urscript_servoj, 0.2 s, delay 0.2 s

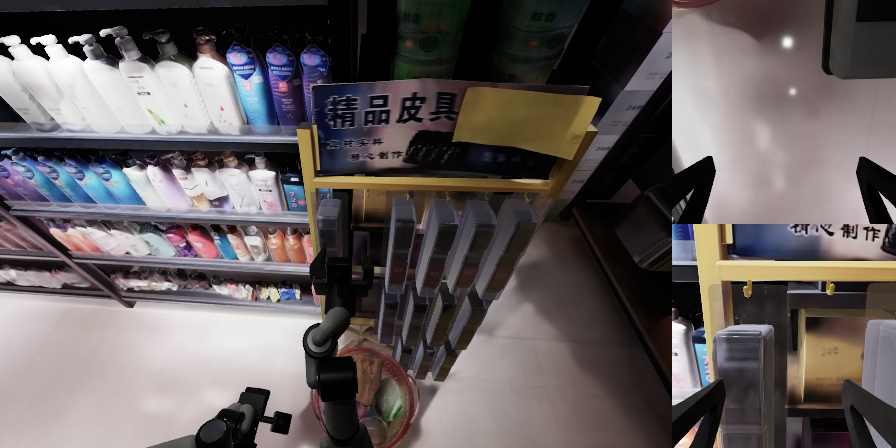R joints -26 -24 -15 -129 -17 67 7, 624 -41 1000, 99 6 11, 6 -100 0, 73. L joints -54 72 -74 -142 -7 57 -58, 349 172 559, 0 -1 -100, -100 3 0, 90. Torso joints 280. Base. Camera 268 -92 1511, 63 11 -77, 13 -99 -4
servoj([-0.4583, -0.4245, -0.2598, -2.2575, -0.2883, 1.1690, 0.1142]) # right
rq_move(48) # right
servoj([-0.9490, 1.2624, -1.2961, -2.4739, -0.1189, 0.9991, -1.0154]) # left
rq_move(1) # left
set_torso([0.280])
set_base([0.000, 0.000, 0.0000])

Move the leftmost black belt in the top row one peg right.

servoj([-0.4273, -0.5002, -0.3206, -2.2174, -0.3890, 1.1471, 0.0950]) # right
rq_move(46) # right
